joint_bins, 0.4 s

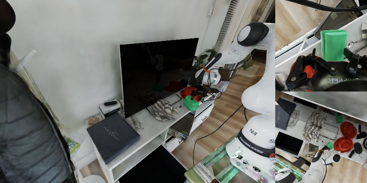R joints -46 39 12 -118 5 155 -21, 483 -303 592, 6 14 -99, 33 93 16, 87. Camera -28 632 1222, 75 -41 -52, -47 -88 2

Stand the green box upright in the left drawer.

159 138 105 132 111 140 152 254
